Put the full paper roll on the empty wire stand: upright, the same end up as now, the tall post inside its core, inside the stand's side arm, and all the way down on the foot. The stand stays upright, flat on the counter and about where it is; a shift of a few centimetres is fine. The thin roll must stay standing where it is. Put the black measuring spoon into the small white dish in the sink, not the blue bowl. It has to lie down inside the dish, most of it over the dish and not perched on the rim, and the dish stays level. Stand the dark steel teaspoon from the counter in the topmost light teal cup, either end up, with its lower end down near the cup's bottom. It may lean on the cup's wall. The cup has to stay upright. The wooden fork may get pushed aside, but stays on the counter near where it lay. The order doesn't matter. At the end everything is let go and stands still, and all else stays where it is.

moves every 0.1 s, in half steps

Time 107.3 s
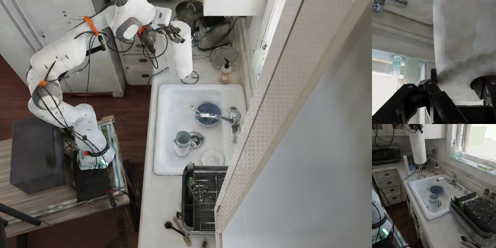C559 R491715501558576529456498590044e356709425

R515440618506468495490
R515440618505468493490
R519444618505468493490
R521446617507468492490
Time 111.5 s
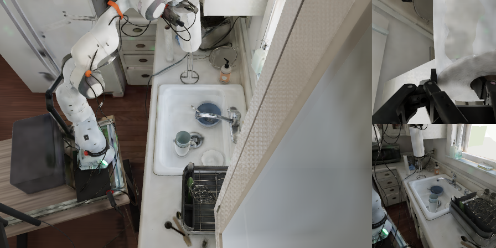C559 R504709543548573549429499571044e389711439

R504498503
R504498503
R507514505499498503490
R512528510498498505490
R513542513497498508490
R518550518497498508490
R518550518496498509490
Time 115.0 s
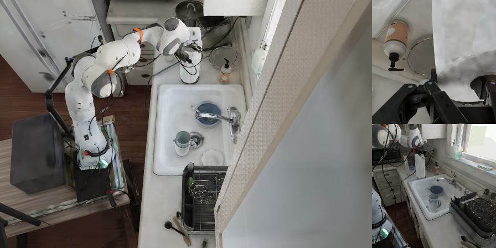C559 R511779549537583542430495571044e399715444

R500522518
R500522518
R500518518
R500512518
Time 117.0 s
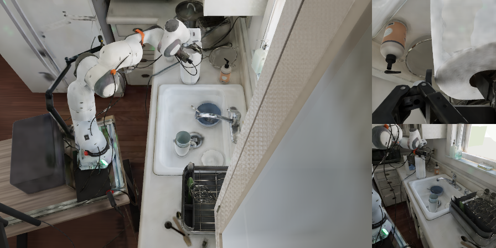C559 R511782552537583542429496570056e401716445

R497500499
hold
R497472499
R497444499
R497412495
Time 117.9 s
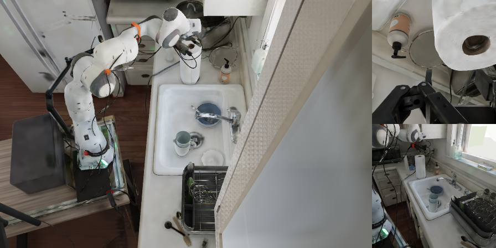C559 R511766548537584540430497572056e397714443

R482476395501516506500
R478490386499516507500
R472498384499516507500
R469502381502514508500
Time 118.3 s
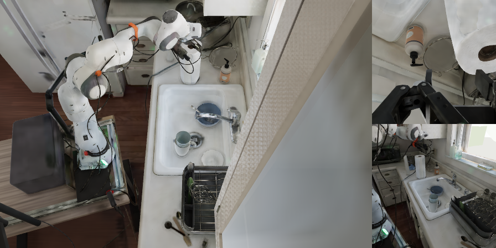C559 R511764535537585536436495577056e391711439

R466506380502514508500
R466508380501512506500
R466514380500512504500
R467518382500512504500
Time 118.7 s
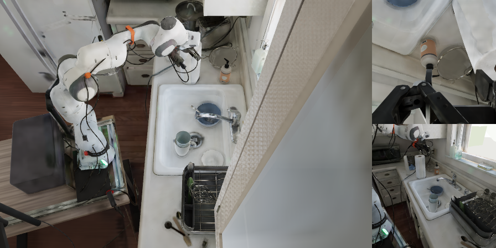C559 R508766520537587533443493582056e384709435

R466520385501512506500
R466524385501512506500
R469526386501512506500
R468528388500510504500
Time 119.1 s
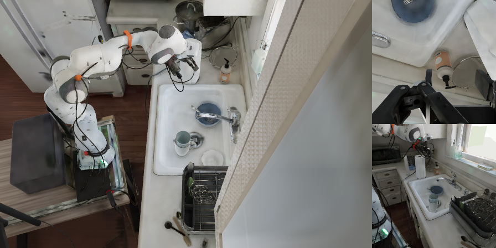C559 R506769506535589529451492587056e377708431

R469530390502510504500
R469532390502510504500
R469532390502510504500
R469532390502510504500
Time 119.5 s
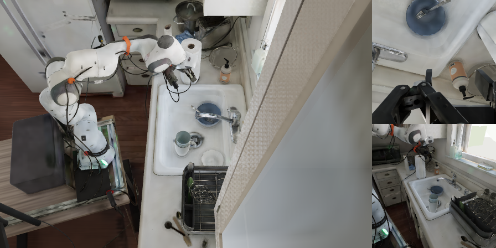C559 R504774492534591525457491590056e372707429

R468530393502512504500
R469530395503512505500
R469530395503510505500
R469530395504510504500
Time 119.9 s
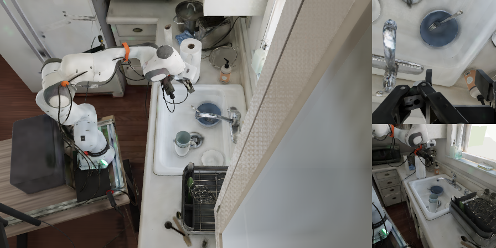C559 R502779478532592522464490593056e367707427

R470530396504510503500
R470530396504510503500
R468530397504512503500
R469530399504512503500
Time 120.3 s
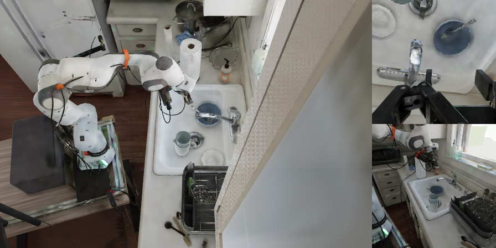C559 R500784464530593519472490595056e364707425

R468530397502510504500
R468530397502510504500
R471530398502510504500
R471530398502510504500
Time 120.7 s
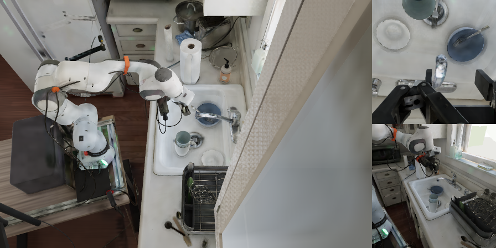C559 R497789450528594517479489597056e362708424

R470530396501510502500
R471530398499510503500
R470530396499510503500
R470530396499510503500
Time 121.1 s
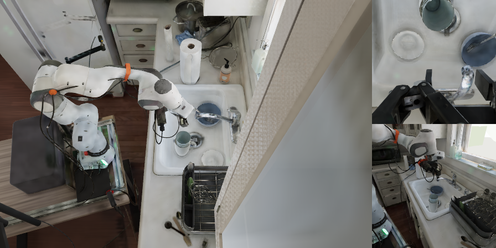C559 R495794436526595515487488598056e361708423

R470530396499510503500
R470532396497510504500
R470532396497510504500
R473532399497510504500
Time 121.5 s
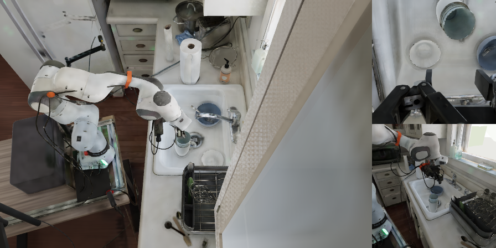C559 R493799422524596512494489599056e361708423

R473534399499510503500
R475536398499510503500
R478538399498510505500
R480538398498510505500
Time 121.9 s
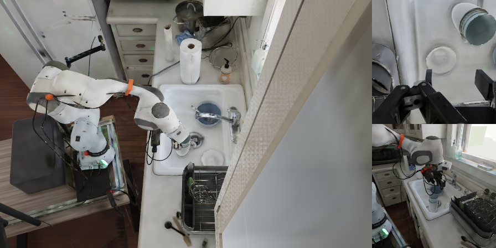C559 R490803409521597510502489599056e362708422

R482540399498510505500
R483538401498510505500
R484538398497510504500
R486536397497510504500
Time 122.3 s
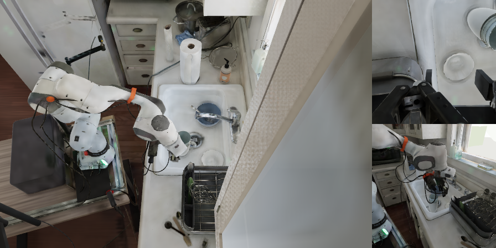C559 R486809395518598508510490599056e365707421

R490532397497510504500
R493532394497510504500
R495534393497510504500
R495534393496510502500
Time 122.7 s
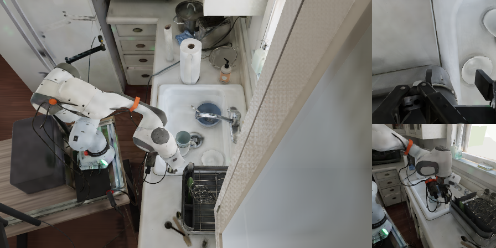C559 R484814382514599507518491598056e370707419

R495536393496510502500
R495536393496510502500
R495536393496508502500
R497536392496510502500
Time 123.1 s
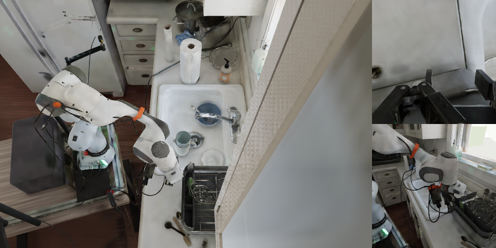C559 R481819369511599505525492597056e376708417

R496536390495510503500
R497538392495510503500
R497538392497510504500
R496540390497510504500
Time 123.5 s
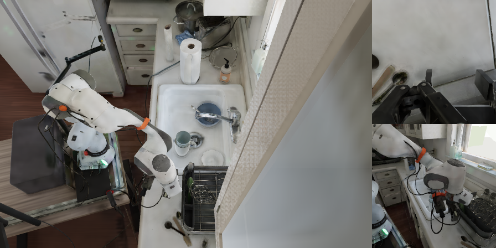C559 R479824355508600503532494595056e384709414

R496540390497510504500
R495542393496510502500
R496542394498510501500
R498542398498510501500
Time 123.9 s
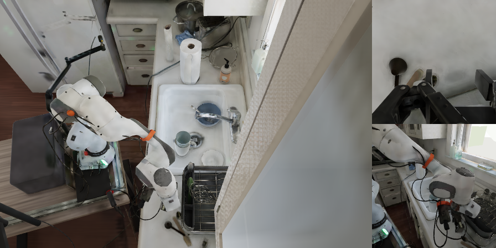C559 R477829341503600501538498592056e393712410

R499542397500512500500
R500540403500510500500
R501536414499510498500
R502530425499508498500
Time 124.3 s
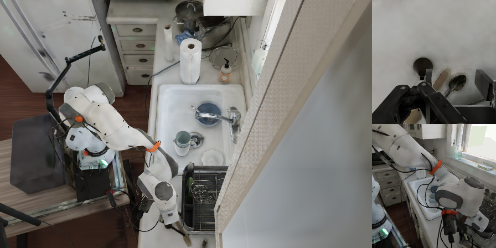C559 R475835330500600500544500590056e400715406

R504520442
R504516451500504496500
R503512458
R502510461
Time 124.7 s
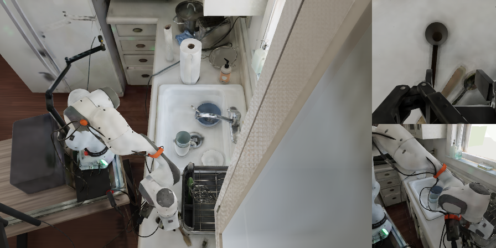C559 R475838324498600499547501588056e404718403

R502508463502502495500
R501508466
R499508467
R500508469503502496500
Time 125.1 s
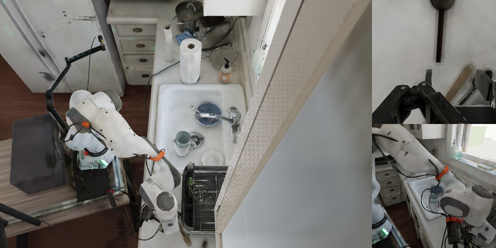C559 R475839321498600499548502588056e406719402

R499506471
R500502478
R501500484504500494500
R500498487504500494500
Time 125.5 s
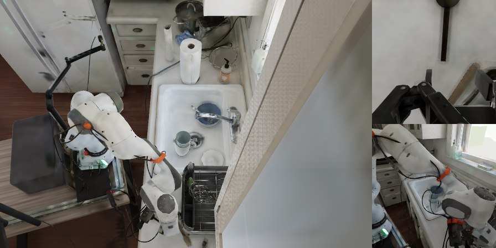C559 R475840319497600499549502587056e408720401

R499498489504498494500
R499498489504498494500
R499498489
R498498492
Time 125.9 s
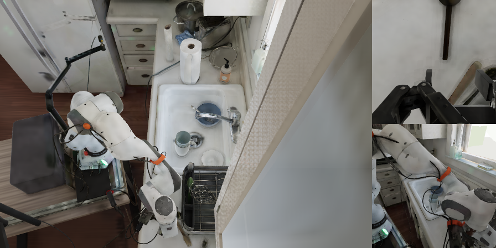C559 R475840318500600500548500588056e407720401

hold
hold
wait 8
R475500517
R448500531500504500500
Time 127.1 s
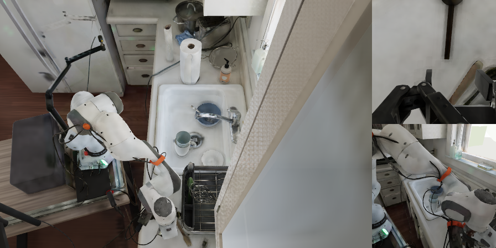C559 R474840318500600501548500588056e407720400

R434500538
R417496544
R415490545
R420488545495504498500
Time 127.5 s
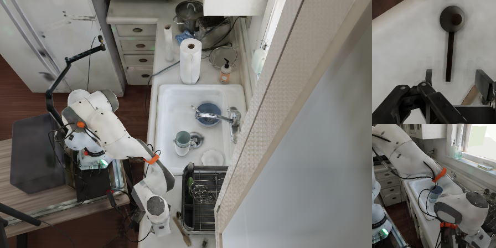C559 R465841322499600503549498587056e402717402

R429488545494504496500
R446488539494504496500
R455490534494504496500
R461492529495504498500
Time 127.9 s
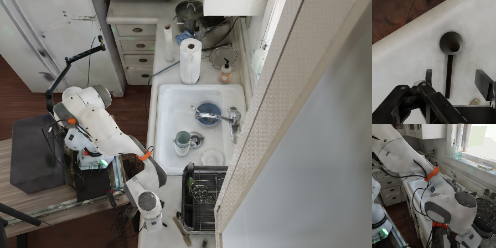C559 R459840326499600503549498587056e396714404

R463494525495504498500
R466494522493504499500
R470496520493504499500
R470494520493504499500
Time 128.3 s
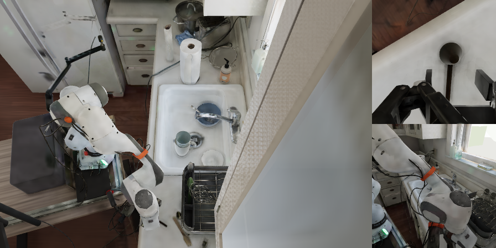C559 R455840327499600503550498587056e393713405

R472494521495506498500
R475494517494504496500
R480494514494504496500
R486494512494504496500
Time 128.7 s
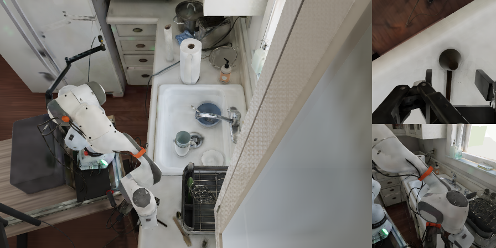C559 R453840329499600503550498586056e391712406

R488496511495504498500
R489496510493504499500
R489496510493504499500
R491496509
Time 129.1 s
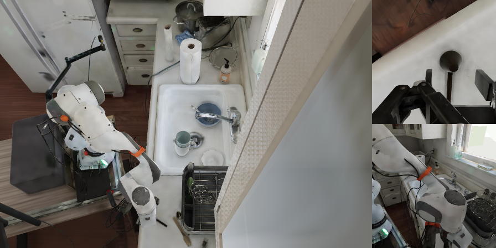C559 R453840329499600501551500586056e390712407

R493496508
R496496504
hold
hold
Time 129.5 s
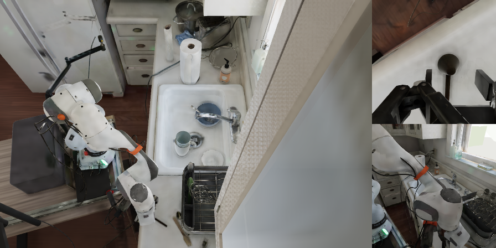C559 R452839330500600500552500585056e387711408

R503502496
R503502496
R503502496
R503502496
R502502495
R502502495
R502502495
R502506495500490500500
R502508495500482500500
R502514495500466500500
R501518497500454500500
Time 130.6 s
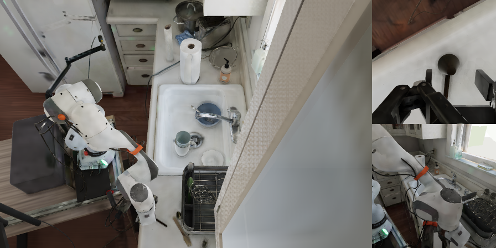C559 R452840330500600500545500589056e388711408

R501522497500446500500
R502524499502442499500
R503524501502440499500
R503524501502440499500
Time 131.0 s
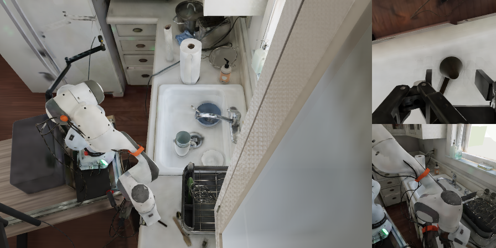C559 R451843330499600499520501598056e389711407

R504522503504446498500
R504520503503452496500
R504530503503466496500
R503540501504476496500
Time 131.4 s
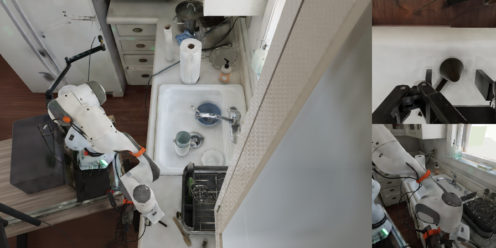C559 R452845330498600498499502600056e392712406

R501536502504486496500
R501528502504490496500
R501516502503494496500
R501508502504496496500
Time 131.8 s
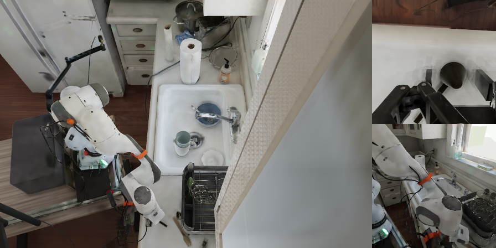C559 R451849330498600499495501600056e394713405

R501504502504496494460
R501502502504496494460
R501502502503496496460
R501502502501498497460
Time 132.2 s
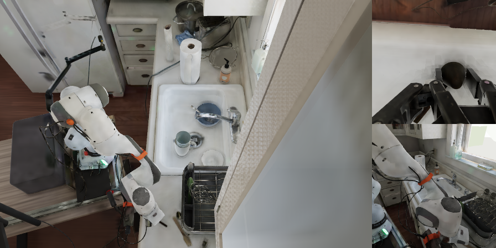C559 R452849330499600500494500600033e394713405

R502502504502498499467
R502502504500500500468
R500502504500500500468
R500502504500500500468
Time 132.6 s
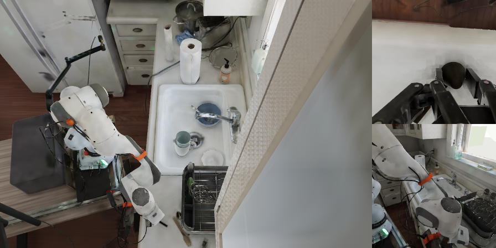C559 R452849330500600500493500600032e393713405

R500502504
R499502503
R499502503
R497502504
R499462516
R503420528
R506410555497492499490
R508410577495486498490
R506424591495482498490
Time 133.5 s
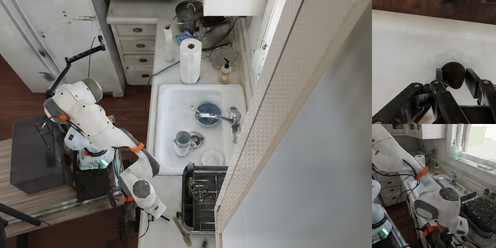C559 R455841336502600499487501599032e386710409

R502444602495480498490
R499458604493482499490
R500468601493482499490
R501470600492482497490
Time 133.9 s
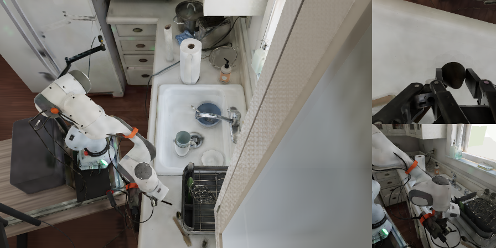C559 R456837351503600497476503597032e376708415

R504472597491482496490
R507472593489482496490
R509472592489482496490
R509472592488482495490
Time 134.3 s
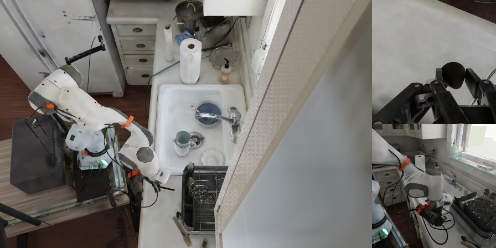C559 R458835366504600495465506593032e368707419

R509472589490484494490
R509472589490484494490
R509472589490484494490
R511472588488482495490
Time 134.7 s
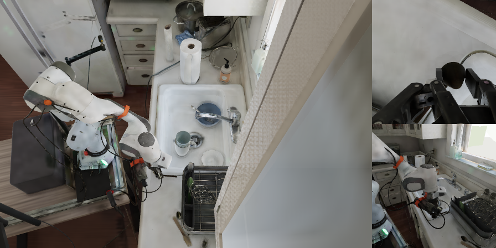C559 R460833380507600493455509589032e362708423

R516474588488482495490
R518476589488480495490
R521478586490482494490
R532484580489480492490
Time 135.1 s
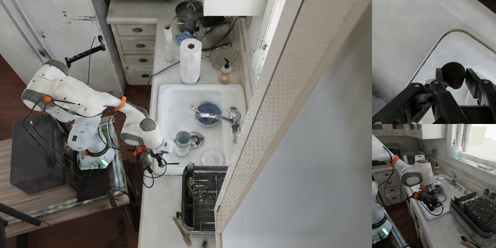C559 R463832395509599490445513582032e358708425

R543488577487478493490
R548492572487478493490
R562500565488478495490
R575510556488478495490
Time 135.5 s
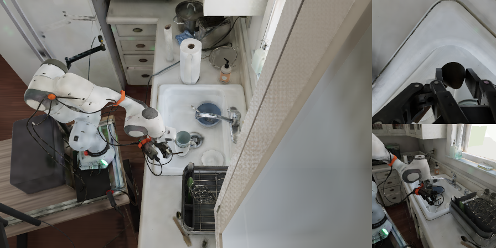C559 R469832406514598488435519574032e359708426

R584518547489478496490
R598524533489478496490
R607528526490480498490
R613530519490480498490
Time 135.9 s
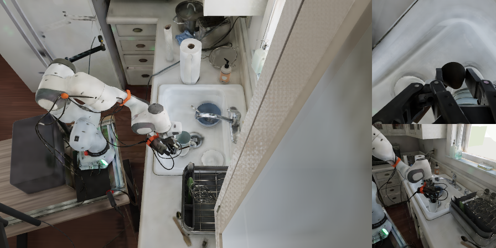C559 R479835413519597486427523564032e370707425

R616534513490482498490
R619536509490480498490
R618538507490482498490
R620538506492480497490
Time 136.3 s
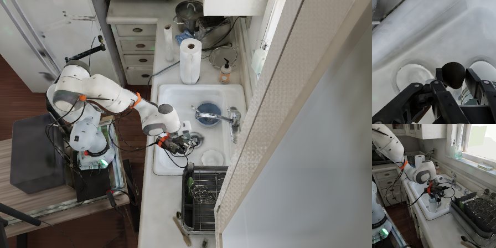C559 R492840415521597485421526555032e385709424

R622538506492480497490
R620538506489480496490
R619540505489478496490
R620542506489476496490
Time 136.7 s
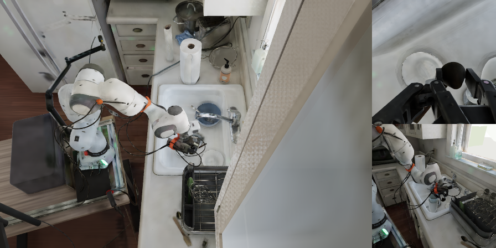C559 R505846417525596485416529546032e399713423

R619544505489478496490
R612554504489478496490
R606564502489480496490
R599570501489482496490
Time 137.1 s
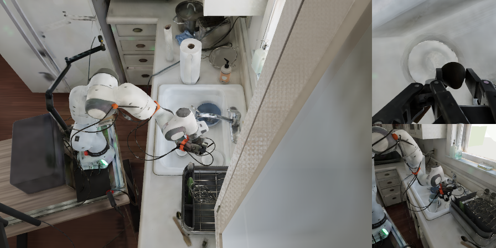C559 R517854420527595485412531537032e412719422

R585580500490488498490
R575586498492492497490
R564582499492496497490
R555564497494500496490
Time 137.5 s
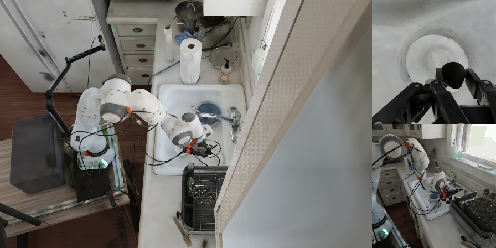C559 R523866422527595486410531532032e423727423

R547554496494502496490
R544542493494502496490
R538536492493502495490
R536530491493502495490
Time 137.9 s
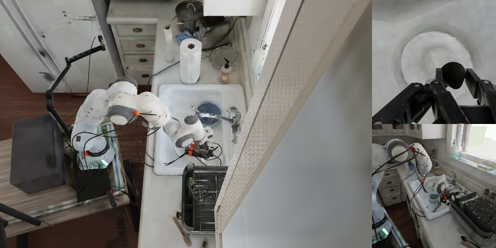C559 R526873422527595486410530532032e429732424

R534526492493502495490
R532522493494502496490
R531518491494504496490
R531516491494504496490
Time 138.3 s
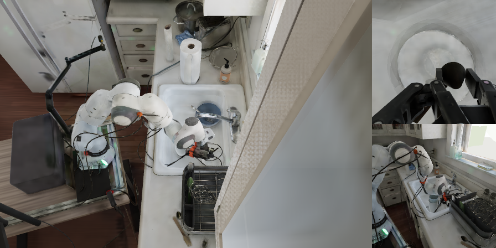C559 R527877423527595486410530532032e432735424

R531516491494502496490
R529512490493502495490
R527508491493502495490
R526502489493502495490
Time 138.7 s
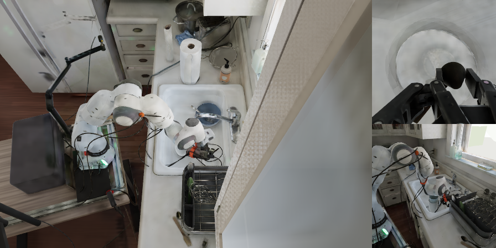C559 R527879423527595486410530532032e433736425

R524498490494502496490
R525496487494502496490
R521498489494502496490
R513500491
